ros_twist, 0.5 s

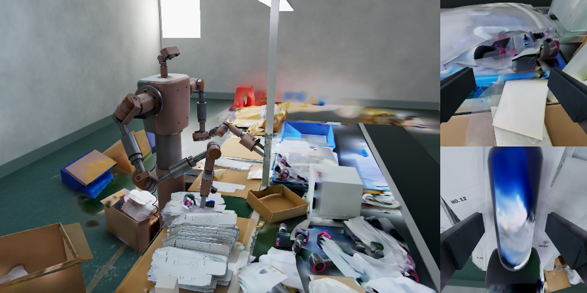R 385 -375 106, -16 -4 -99, 30 -96 -1, 64. L 541 231 166, 85 0 -53, 0 -100 0, 78. Camera 944 -1676 907, -32 88 -34, 94 34 0

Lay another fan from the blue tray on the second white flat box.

right_twist: {linear: {x: -0.001, y: -0.001, z: -0.001}, angular: {x: 0.00, y: 0.00, z: 0.00}}
right_gripper: {position: 0.078}
left_twist: {linear: {x: -0.001, y: 0.002, z: -0.002}, angular: {x: 0.00, y: 0.00, z: 0.00}}
left_gripper: {position: 0.078}
